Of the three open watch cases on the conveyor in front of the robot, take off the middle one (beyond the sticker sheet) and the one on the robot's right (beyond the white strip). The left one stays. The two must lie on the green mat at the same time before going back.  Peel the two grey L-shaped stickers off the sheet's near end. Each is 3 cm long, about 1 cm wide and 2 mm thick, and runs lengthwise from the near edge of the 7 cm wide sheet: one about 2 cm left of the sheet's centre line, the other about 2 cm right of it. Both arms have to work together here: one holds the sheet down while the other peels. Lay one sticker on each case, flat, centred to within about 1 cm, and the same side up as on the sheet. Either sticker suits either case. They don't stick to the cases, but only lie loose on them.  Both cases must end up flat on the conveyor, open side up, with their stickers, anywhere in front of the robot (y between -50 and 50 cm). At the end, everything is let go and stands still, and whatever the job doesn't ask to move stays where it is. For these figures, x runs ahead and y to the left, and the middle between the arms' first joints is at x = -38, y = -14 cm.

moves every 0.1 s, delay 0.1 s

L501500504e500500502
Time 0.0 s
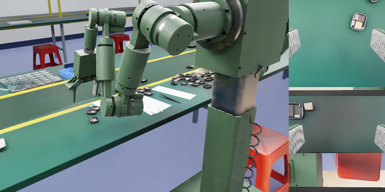C523 R622617632482596520576500565087e658603601 L442613503479595523575501566087e475598457

L502502516501500499500e501498507
L505503531501500498500e503497514
L509504544501501497500e504494521
L513504556502501497500e505492525
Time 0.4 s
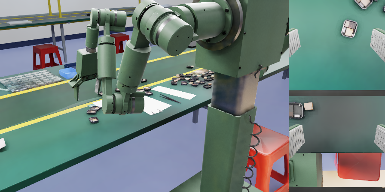C523 R622617632482596520576500565087e658603601 L443614513481595524575498566087e476596462

L517504564502501498500e507490529
L522503570502502499500e509487533
L527502574502502499500e510484535
L530500574502502500500e511482535
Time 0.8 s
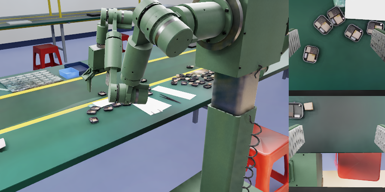C523 R622617632482596520576500565087e658603601 L452616543484595528577494564087e480591475

L533498572502503502500e512480535
L534497569503503504500e513478533
L534496564503503505500e514478530
L532495557503503505500e514477528
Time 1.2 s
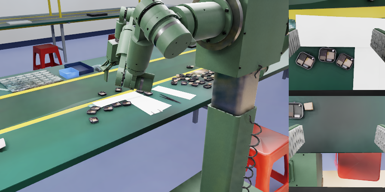C523 R622617632482596520576500565087e658603601 L467615575482593533579494561087e485583490

L529493549503502506500e514478525
L525493540502502506500e513479521
L519494532502502505500e510483516
L513495523502501503500e507488511
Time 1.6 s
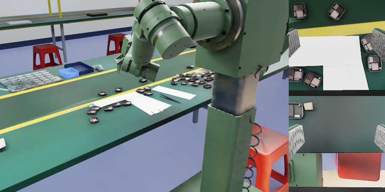C523 R622617632482596520576500565087e658603601 L479613595475590537582499558087e491574500

L508497513502500502500e504493506
L503499504e501498502
hold
hold
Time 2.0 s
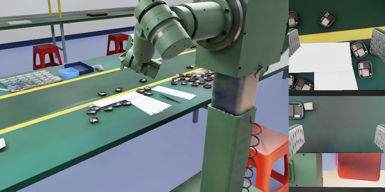C523 R622617632482596520576500565087e658603601 L482612600473588539582499557087e492571502

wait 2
L499503501499502500500e499498501
L498509505497506500500e496496501
L497517510496512500500e493494501
L496525512495516500500e489493500
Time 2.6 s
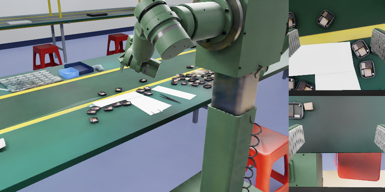C523 R622617632482596520576500565087e658603601 L481616603477589539588501548087e490569502

L493530513495518500500e487491501
L489530513496519499500e486490500
L485530511497518499500e486488500
L482527511499517499500e486488500
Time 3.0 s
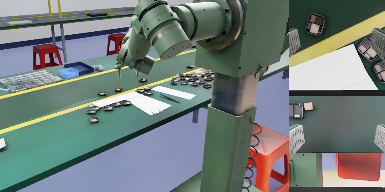C523 R622617632482596520576500565087e658603601 L477630609490592538598502521087e485565502

L480523509500515498500e486488500
L479518508502511498500e488488500
L479513507503508499500e489491499
L483509504502506500500e492492500
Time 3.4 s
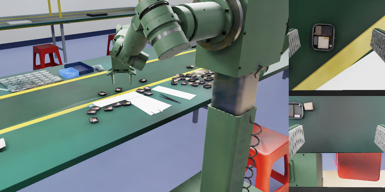C523 R622617632482596520576500565087e658603601 L469639613500591541600500502087e480561502

L489504502501503500500e496495500
L495501501e499499500
hold
hold
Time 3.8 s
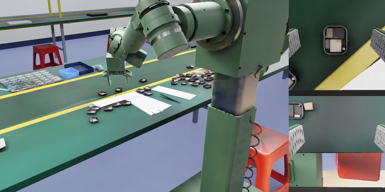C523 R622617632482596520576500565087e658603601 L466640613501591542600500499087e478559502

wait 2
R497500500e499500500
R488501501500499500500e496499501
R477502501499497501500e492498502
R467502501499496501500e488496504
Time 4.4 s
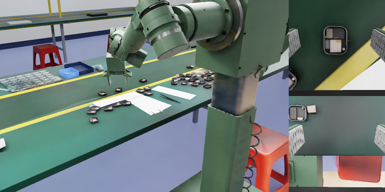C523 R618618632482596520575501566087e656602601 L466640613501591542600500499087e479559503

R457503500499495501500e485494505
R448504499498495502500e482493506
R441505497498495502500e478491506
R437507493498494501500e476490506
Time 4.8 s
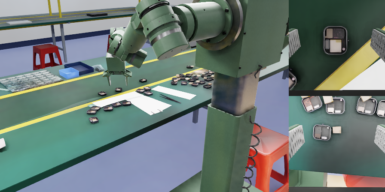C523 R597619632478596516570504572087e649599603 L466640613501591542600500499087e479559503

R434509490498494501500e474488506
R432510489499494501500e473486506
R432512487499495500500e472484506
R433515486499496500500e471482505
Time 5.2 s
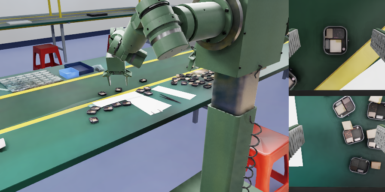C523 R563624626475596511562507578087e636593606 L466640613501591542600500499087e479559503

R436516488500497500500e472481504
R440517490e472479503
R445518493502500500500e473478502
R450518499503501501500e475478500
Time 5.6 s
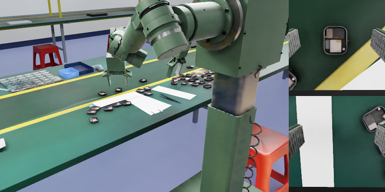C523 R538631622474596511560508580087e625585607 L466640613501591542600500499087e479559503

R454517505503502501500e475477499
R459514512504504501500e475476498
R463510519505505502500e477476497
R467507524506506503500e479477497
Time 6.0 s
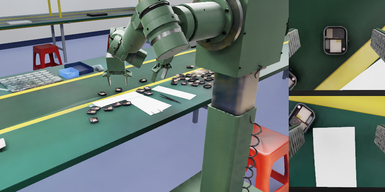C523 R518638625472595517563505577087e614575607 L466640613501591542600500499087e479559503

R471503528507506503500e481478496
R475498531507506503500e483479495
R479493532506506504500e486482495
R482491531506505504500e489485495
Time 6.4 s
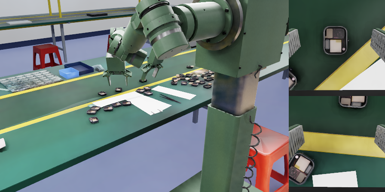C523 R505639638469591529570501571087e607566605 L466640613501591542600500499087e479559503

R486490528506505504500e490487496
R489489524505504504500e493490497
R492492518503503502500e494492497
R496495510e496494498
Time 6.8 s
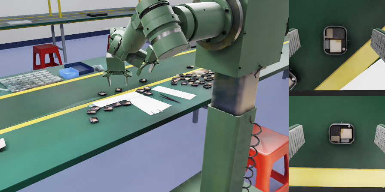C523 R499635649466586538575500567087e603561603 L466640613501591542600500499087e479559503

R499497503e501500501
Re503504502
hold
hold
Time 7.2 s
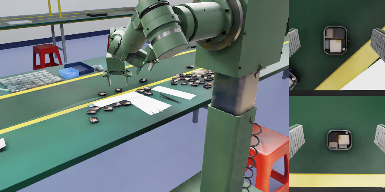C523 R499634651466586539575500566087e602559602 L466640613501591542600500499087e479559503

hold
R500506500500500501485 L500502500500500500479
R500512500500500501485 L500504500500500500479
R501514501500500500489 L501504499500501500484
R501514501 L500504500
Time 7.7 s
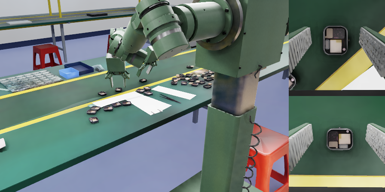C523 R499637651466586539575500566069e602560602 L466641613501591542600500499062e479559503

R501514500 L500505500500500500505
R500514499 L500504500
R500509500 L500503500
R501505500500500500486 L500502500500500500487
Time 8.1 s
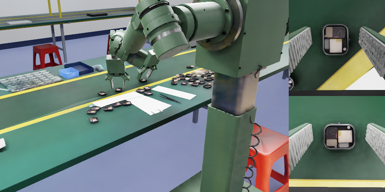C523 R499643651466586539575500566069e601562599 L466643613501591542600500498063e479559503

R500504500500500500486 L500504500500501500487
R500502500500500500467 L500503500500501500467
R500500500500500500480 L500500500500500500480
R500500500500500500489 L501500500500500500489
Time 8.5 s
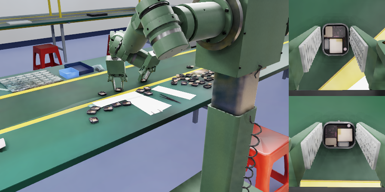C523 R499644651466586539575500566044e601562598 L466644613501591542600500497037e479559503

R500500500500500500491 L500500499500499500493
R500500500500500500491 L500500499500499500493
R500500500500500500491 L500501500500500500493
R500493500 L500493500
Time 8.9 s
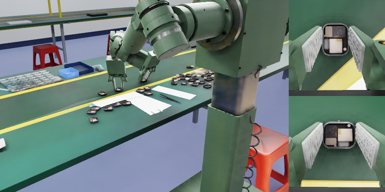C523 R499644651466586539575500566043e602562599 L466644613501591542600500498035e479560502

R500486500 L500486500
R498481491500494500490 L499481491500494500490
R497478481500487500490e517513518 L499478481500489500490
R497478475500485501490e516515513 L498480474501488500490
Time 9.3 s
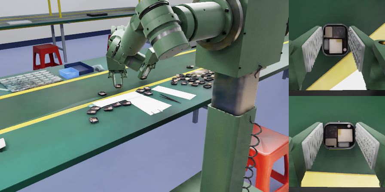C523 R498638648463586536570500572044e604563603 L466636610498591542600500504035e476563499

R496479470500486501490 L498480470501488500490
R496479469500486500490 L499481468500488500490
R495478466500486500490 L499479467500488500490
R497487482500492500490 L499489481500494500490
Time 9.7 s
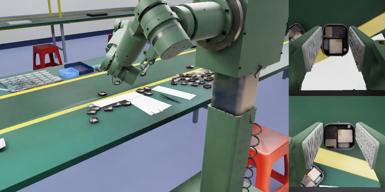C523 R497628634456586527552500585043e609566608 L465627597490591541597500523035e472572491

R499498497 L500499496
Re500504496
Re500504496
hold
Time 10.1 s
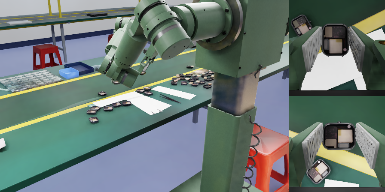C523 R496626632455586525548500588043e609567608 L465625594489591541597500526035e471574489

hold
hold
hold
hold
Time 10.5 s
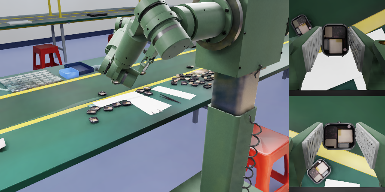C523 R496626632455586525548500588043e609567608 L465625594489591541597500526035e471574489

hold
L500501498e500503498
L500505491e500510492
L501511481500499499490e501519484
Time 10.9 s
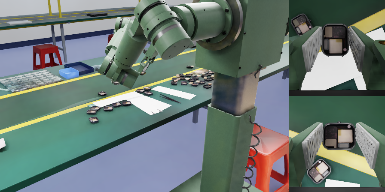C523 R496626632455586525548500588043e609567608 L465626593489591541597500526035e471575487

L501516472e503526477
L500518464500498500490e504530470
L500518456500497500490e506533464
L499517450500496499490e509533460
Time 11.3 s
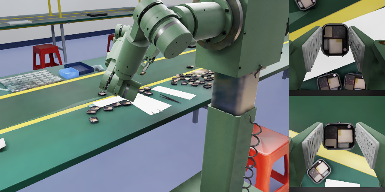C523 R496626632455586525548500588043e609567608 L465633577488590541596500529035e473588474

L498516445500495499490e511531456
L498513442500495500490e512528454
L498510442500494500490e513524455
L497507444500494500490e513519457
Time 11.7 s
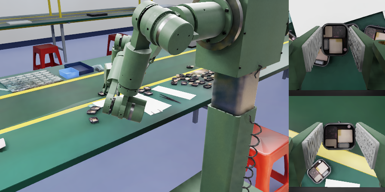C523 R496626632455586525548500588043e609567608 L464637555485590540593499536035e477599458

L497504449499495500490e512514462
L498502456499496500490e510510469
L499500468500497500490e508507475
L500500481e505503486
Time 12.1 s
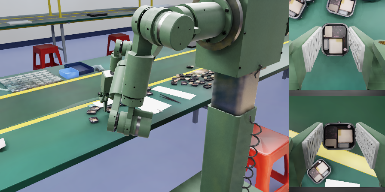C523 R496626632455586525548500588043e609567608 L462638534482590539590500543035e482605443

L500501493e502501495
hold
hold
hold
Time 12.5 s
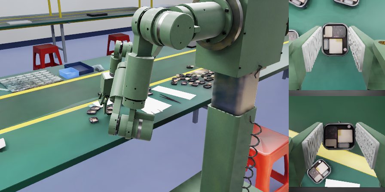C523 R496626632455586525548500588043e609567607 L462639531482591539590499543035e483606439

hold
R494503482500496500490e498501495
R480512435500487500490e490502482
R470521383500477500490e483503467
R474524351500470499490e480502457
R487523345500470500490e481500454
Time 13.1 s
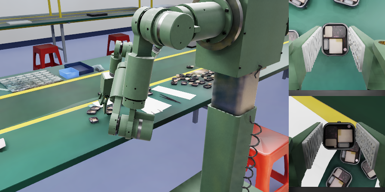C523 R487633594450586512524500597043e604568598 L462639531482590539590500543035e483606439

R499517368500475500490e487500460
R504510418500484500490e492499473
R502503470500495500490e497500491
R501501495
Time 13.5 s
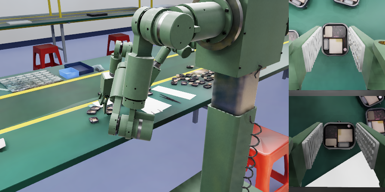C523 R486639548449586496493500600043e599568583 L462639531482590539590500543035e483606439

hold
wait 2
R500505500 L500506500
R500510500 L500512500
R501512500 L500513499
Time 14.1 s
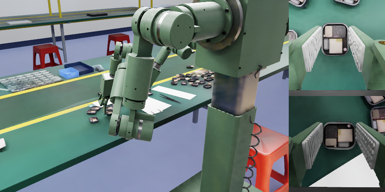C523 R486641547449586496493500600043e599568582 L462640531482590539590500543035e484606438

R501508500 L501509499
R500504500 L501505500
R500502500500499500517 L500502500500499500519
R500501500500499500517 L500500500500499500519
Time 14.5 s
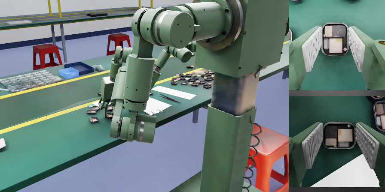C523 R486644548449586496493500600044e600569582 L462644531482590538590500544036e485606436

R500500500500500500514 L500500500500500500516
L500500500500500500505
hold
hold
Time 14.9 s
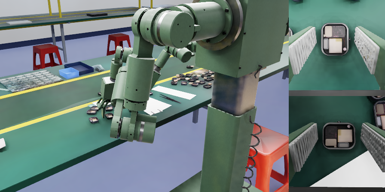C523 R486644548449586496492500600058e600569582 L462644531482590538590500544052e485606437

hold
R500490500 L500490500
R500480500 L500480500
R502480505495502498460 L511477503495497497475
R505482511489505496460 L522477505490495494475
R506480515488506495460 L528475509490496493482
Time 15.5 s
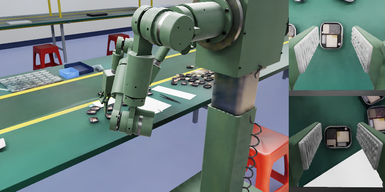C523 R488635550452587491497509600027e599566586 L467635531485594529588500548025e484604451

R507478517489505494473 L532475509490495493500
R503487510494502497493 L518485507495497497505
R499497502e501502499 L503496505
Re501504497
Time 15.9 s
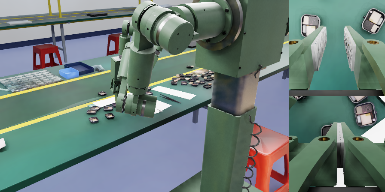C523 R489630554456588484502519598000e599564590 L475629533489597520586499552024e486600467

hold
hold
hold
R506513515497502498500e506507507
R518539542490505495500e519519521
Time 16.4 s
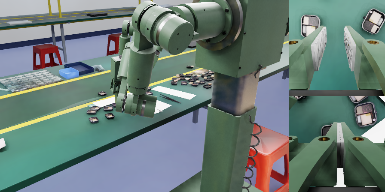C523 R490631555456588483502520598000e600565590 L475629533489597520586499552024e486600467

R522543546488506495500e521521522
R512520523495503497500e510510509
R502504504
hold
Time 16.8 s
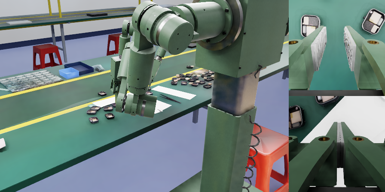C523 R496643568460588476509530595000e605571596 L475629533489597520586499552024e487600467

hold
hold
L511506503498499498500e506500504
L538519509494497494500e519501513
L566529514490496492500e533500522
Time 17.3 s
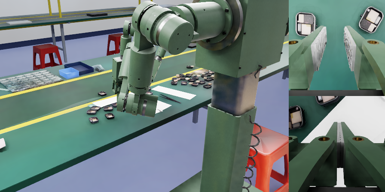C523 R496643568460588476509530595000e605571596 L483633535493599515584498554024e491599471

L578529514488496493500e540497526
L570521510490496495500e537495523
L546511506494498497500e525496514
L517504502e510498506
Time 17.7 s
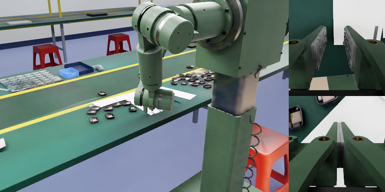C523 R496643568460588476509530595000e605571596 L509642539500600502581499559024e503599478

L503501500
hold
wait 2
L501500500500499500494
L501501500500499500494
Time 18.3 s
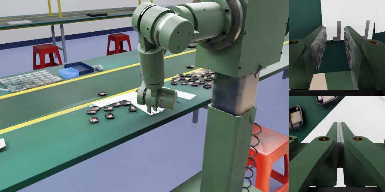C523 R496643568460588476509530595000e605571596 L512643540501600500581499559024e505598479

L502501499500500500494
L502501499
L502502499
L501502499e508502499
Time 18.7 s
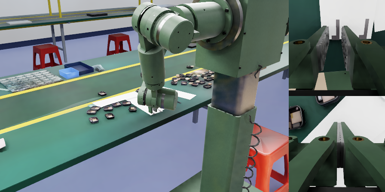C523 R496643568460588476509530595000e605571596 L513643539501600500581499559017e506599479

R500501500 L500502500e509501499
L501502500
R500501500 L501502500
R500502500 L500502500
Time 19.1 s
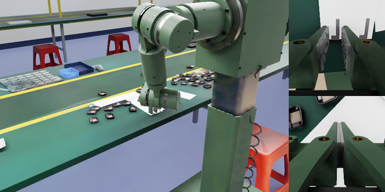C523 R496643568460588476509530595000e605571596 L513644539501600500581499559017e508599479

R500502500 L500502500
R500502500e501497505
Re500497505
hold
